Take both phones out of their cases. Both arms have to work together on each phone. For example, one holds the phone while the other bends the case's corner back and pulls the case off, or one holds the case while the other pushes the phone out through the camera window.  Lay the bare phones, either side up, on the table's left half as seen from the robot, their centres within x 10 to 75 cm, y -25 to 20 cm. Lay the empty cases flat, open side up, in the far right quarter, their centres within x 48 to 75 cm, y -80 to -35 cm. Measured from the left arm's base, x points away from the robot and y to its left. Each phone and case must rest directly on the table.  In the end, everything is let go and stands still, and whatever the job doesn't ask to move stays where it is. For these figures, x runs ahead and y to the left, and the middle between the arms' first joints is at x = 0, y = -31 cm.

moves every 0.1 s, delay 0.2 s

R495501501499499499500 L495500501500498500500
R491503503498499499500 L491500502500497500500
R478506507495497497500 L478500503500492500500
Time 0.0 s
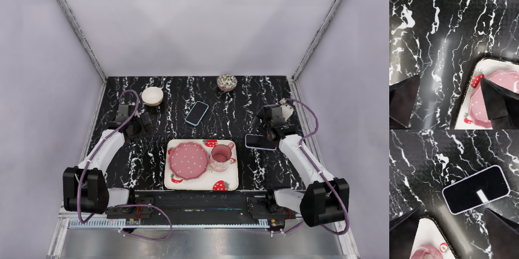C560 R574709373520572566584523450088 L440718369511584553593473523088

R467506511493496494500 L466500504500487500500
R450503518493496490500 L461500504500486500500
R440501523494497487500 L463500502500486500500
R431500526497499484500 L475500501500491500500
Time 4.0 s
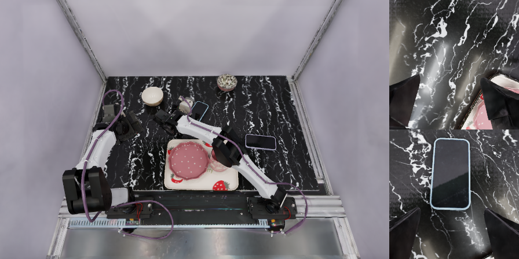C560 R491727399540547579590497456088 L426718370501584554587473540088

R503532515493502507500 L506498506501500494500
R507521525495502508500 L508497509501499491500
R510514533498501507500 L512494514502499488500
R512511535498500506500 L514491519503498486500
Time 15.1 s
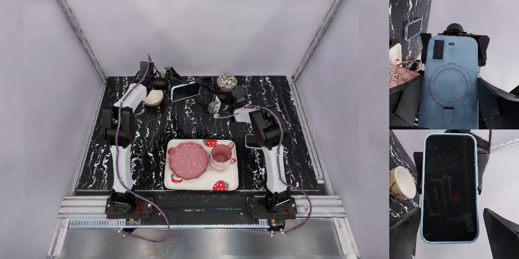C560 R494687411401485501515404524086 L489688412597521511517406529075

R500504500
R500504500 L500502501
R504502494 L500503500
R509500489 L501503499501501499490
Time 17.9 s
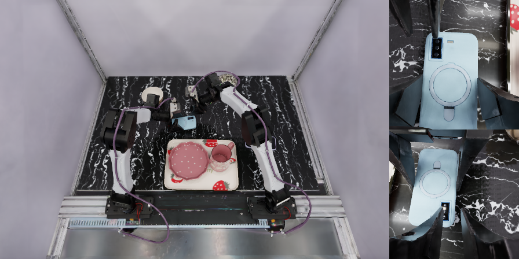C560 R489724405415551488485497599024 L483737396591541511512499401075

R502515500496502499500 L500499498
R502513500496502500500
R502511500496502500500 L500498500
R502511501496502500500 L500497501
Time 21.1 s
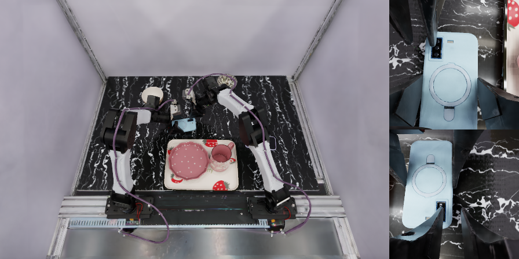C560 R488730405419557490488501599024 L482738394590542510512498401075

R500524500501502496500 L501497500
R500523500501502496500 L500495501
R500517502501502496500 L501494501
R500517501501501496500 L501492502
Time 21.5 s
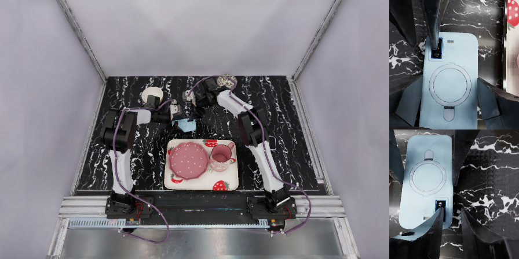C560 R488733405419557490489502599024 L482738394590543510512497401075

R500515500501501496500 L501492503
R500512500501501496500 L501492503
R500509500501501496500 L502491504503500498490
R500506500501501496500 L502491504503500498490
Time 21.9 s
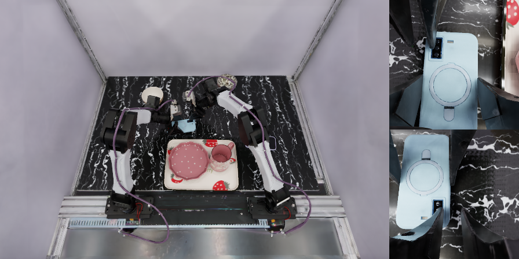C560 R488733405419557490489501599024 L482739394590544509513496401075

R499506500501501496500 L502491504503500498490
R500506500501501496500 L502492504503500498490
R500506500501501496500 L502492503503500498490
R500506499501501496500 L502493503503500498490
R500507499501501495500 L502494503503501499490
R500507499501501495500 L501496502
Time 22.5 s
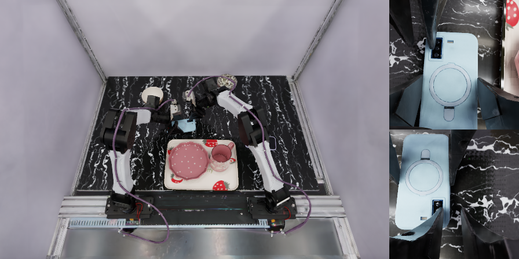C560 R488733405419557490489501599024 L482738394590543510513496401075

R500507499500501496500 L500503498
R500507498500501496500 L500506498
R500505498500501497500 L500506497
R501504499 L500506497
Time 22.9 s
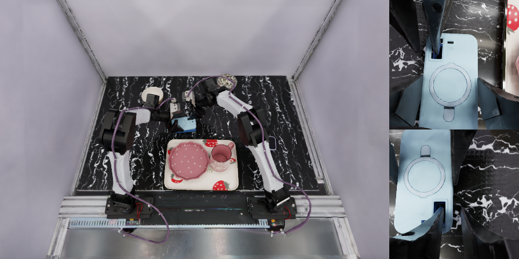C560 R488734405419559491489500599024 L482735395590542512513500401075

R502503499 L500506497
R502503499 L500506498
R502502499 L500506498
R502502499 L500506498
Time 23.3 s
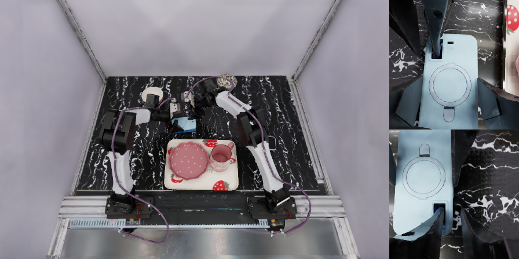C560 R488734405421560492490500599024 L482735395590542511512500401075

R502502499 L500507498
R502502499 L500506498
R501502499 L499506498
L499505498
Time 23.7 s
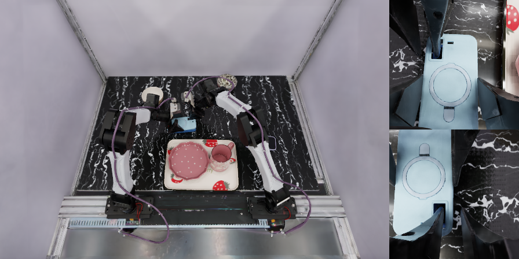C560 R488735405421560492490500599024 L483735395590542511512500401075

L499504499
L499504499
L499504499
L499503499
L499503499
L498503499
L499503499
R500493500 L499503499
R501487501 L499503499
R502474501 L499503499
R503460501 L498502500
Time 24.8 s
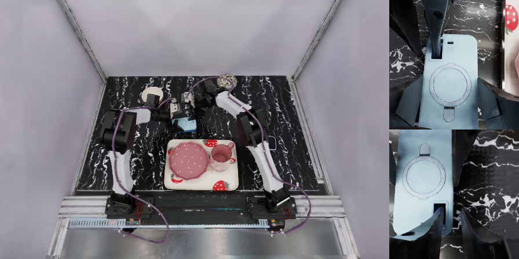C560 R488735405421561492490501599024 L483735395591541510511499401075

R511454506503499502500 L499502500
R520454509504499503500 L498503500
R531460519510500506500 L499498501498498500490
R536459528516500510500 L499494503496496499490
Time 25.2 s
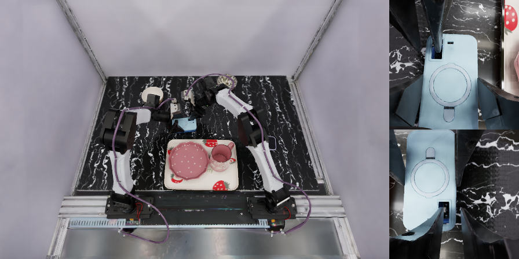C560 R489731404422562490490504599024 L483735395591541510511499401075

R526456541526500516500 L500476506490493497490
R512451551536499520500 L501458510484489494490
R500441559548497525540 L501439515475485490490
R495433562556496527540 L501425518468481487490
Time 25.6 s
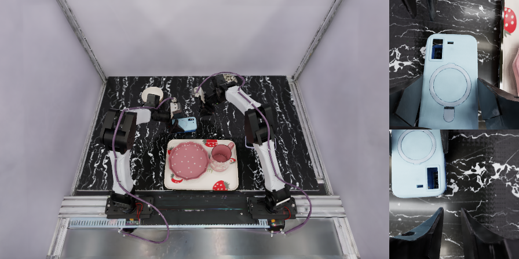C560 R502731410421562496495501600024 L483735395591541510514493401075

R499420557562496528540 L500418517459479483490
R505408553566496528526 L501417513452478481490
R512396539569496526522 L502423509445480479490
R515386527572495525511 L503428506440481479490
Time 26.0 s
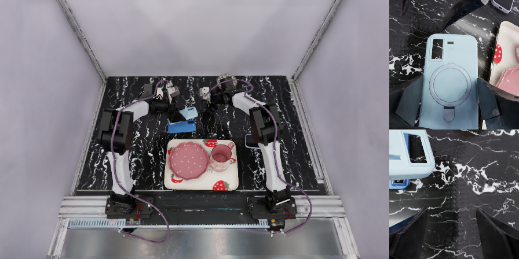C560 R504731421412545515499468595071 L484719402592535516529465411075

R511383504571493522500 L503434507437483479490
R507382486571491520500 L502442509434485479490
R496390469565489517500 L501456510434487481490
R487397458559488515500 L500469511435489483490
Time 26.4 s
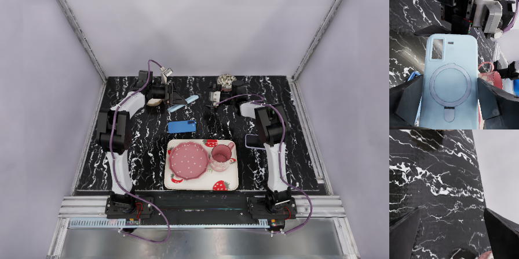C560 R509719427406518529509430571087 L485699406595526519532423445075

R479411457548488512500 L499478511444492487490
R473423458538489510500 L499481510454494489490
R471437465528490507500 L498484507468496492490
R475447472521492506500 L497487504478497494490
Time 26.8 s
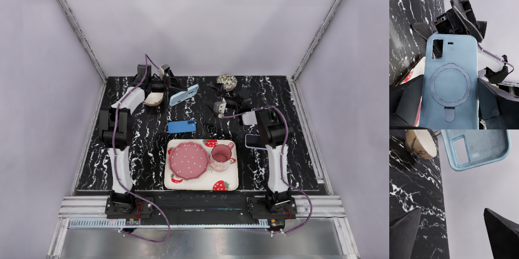C560 R508704419403496524514409539087 L486692410596521516522402499075

R486455482516495504500 L497490503487498496490
R495460489513498504500 L496491503493499497490
R499463493512499504500 L496492503497500498490
R499463493512500504500 L496493503
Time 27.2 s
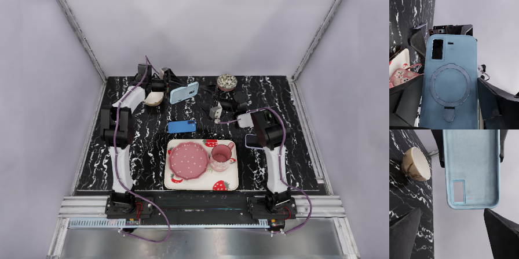C560 R500699412401491514513406530087 L487690411597520514517404522075

R499464493511500503500 L496493503
R499465494511500503500 L496495502
R499468495510500503500 L497497501
R498477496508500502500
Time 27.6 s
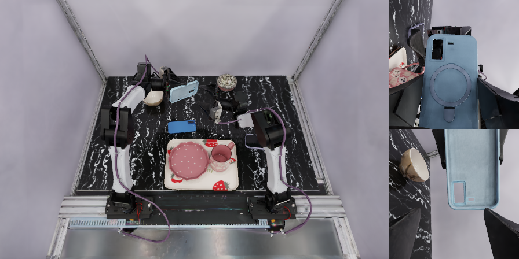C560 R500697412402489514514405528087 L486689412597519514516404522075

R499491499504500501500
L501502499
R500503502
R500503502
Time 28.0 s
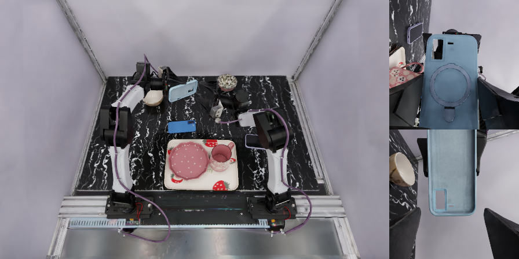C560 R500689410402486512516403520087 L486688412597519514515404523075

R500503502
R500503502
R500503502
R500503502
R500503502
R500503502
R500503502
R500503502
R500503502
R500503502
R500503502
R500504501
R500504501
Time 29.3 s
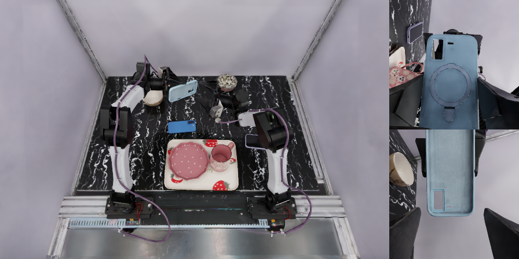C560 R500688410402486512517403519087 L486688412597519514515404523075

R500504501
R500503501
R500502501
hold
hold
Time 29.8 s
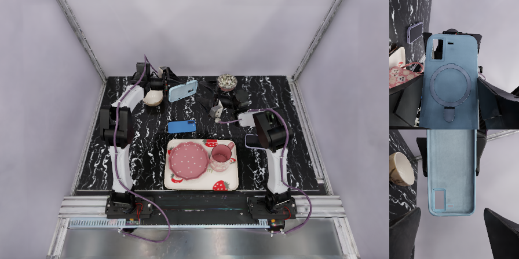C560 R500689410402486512516403519087 L486688412597519514515404523075

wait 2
L502500499
R500498500 L503500498
R500498500 L508500496500501500490
R499498500 L511500494501502500490
R499498500 L516499492501503500490
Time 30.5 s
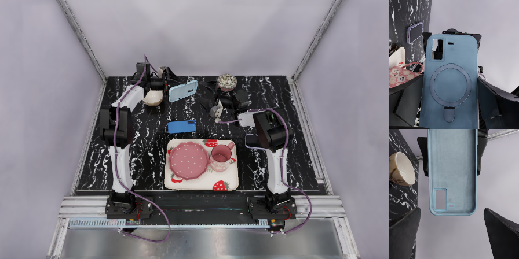C560 R500690410402486512516403520087 L486689412597519514515404524075

R499497499 L518498491501504500490
R499498499 L515498492501503500490
R499498499 L510498495
R499498498 L505498498
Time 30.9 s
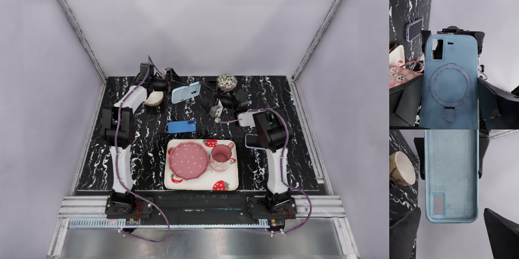C560 R500690411402486513516403520087 L490689410598519511516404523075

R499498498 L502498499
R499498498 L501498499
R499498499 L501498499
R500498499 L501497499
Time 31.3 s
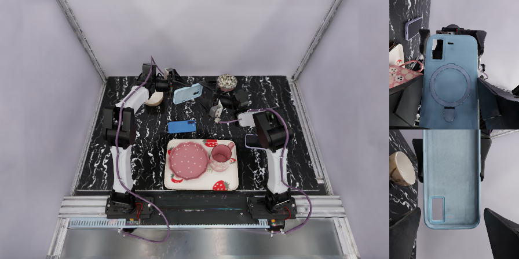C560 R500690411402486513516403520087 L491689409598519509516404523075

L501497500
L501497500
L501496500
L501497500
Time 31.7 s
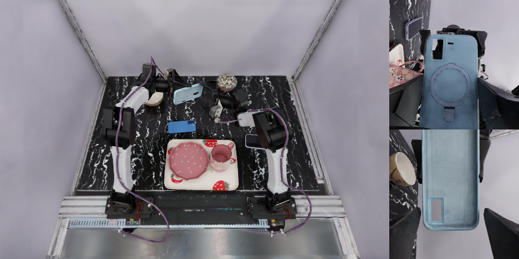C560 R499690410402486513516403520087 L491689409598519509516404523075

L500497500
L500496500
L500497500
L500497500
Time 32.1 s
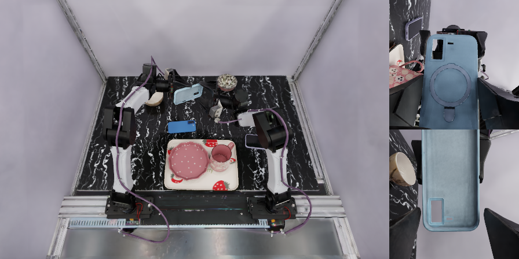C560 R499690410402486513516403520087 L492689409598519510516404523075

L499496499
L499496499
L500496499
L500496499
L500497499
hold
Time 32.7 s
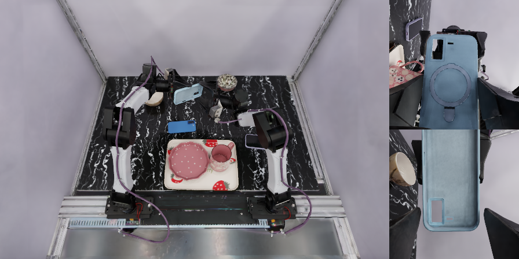C560 R499690410402486513516403520087 L492689409598519510516404523075

hold
hold
hold
R500499500501499500460
